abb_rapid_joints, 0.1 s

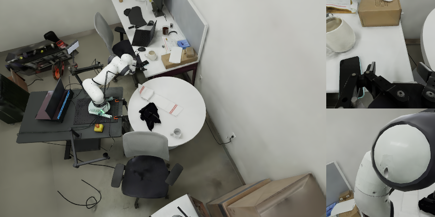R joints 37 64 25 -91 -122 134 -45, 452 591 97, 74 23 -64, 27 -96 -3, 88. Camera 574 -957 1971, 3 45 -89, 100 -6 0
MoveAbsJ [36.8,64.3,24.7,-90.9,-122.4,133.9,-44.7], vmax, fine, tool0;
g_MoveTo 88.1;

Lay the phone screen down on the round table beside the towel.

MoveAbsJ [40.9,69.6,27.4,-86.2,-130.3,136.1,-48.1], vmax, fine, tool0;
